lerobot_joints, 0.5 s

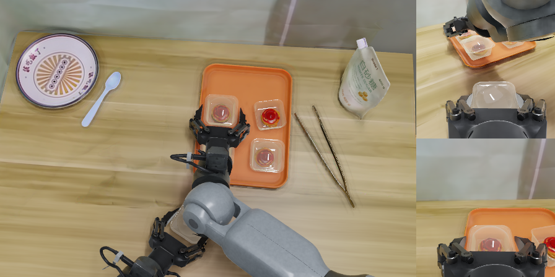R joints -37 71 -34 80 55 -4 55, 598 -44 30, 86 -3 -50, -3 -100 0, 89. L joints 88 -75 -5 -108 3 22 1, 338 6 15, 71 -42 -57, -51 -86 1, 79. Camera 154 -38 1223, 30 2 -96, 5 -100 0
{"right_j1.pos": -37.2, "right_j2.pos": 70.8, "right_j3.pos": -34.0, "right_j4.pos": 80.3, "right_j5.pos": 55.3, "right_j6.pos": -3.5, "right_j7.pos": 55.0, "right_grip.pos": 99, "left_j1.pos": 88.1, "left_j2.pos": -74.7, "left_j3.pos": -4.9, "left_j4.pos": -107.6, "left_j5.pos": 2.6, "left_j6.pos": 22.4, "left_j7.pos": 1.3, "left_grip.pos": 89}

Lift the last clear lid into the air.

{"right_j1.pos": -38.8, "right_j2.pos": 68.5, "right_j3.pos": -33.8, "right_j4.pos": 88.1, "right_j5.pos": 55.4, "right_j6.pos": -6.1, "right_j7.pos": 59.3, "right_grip.pos": 100, "left_j1.pos": 87.9, "left_j2.pos": -74.6, "left_j3.pos": -4.5, "left_j4.pos": -107.6, "left_j5.pos": 2.7, "left_j6.pos": 22.6, "left_j7.pos": 0.8, "left_grip.pos": 83}
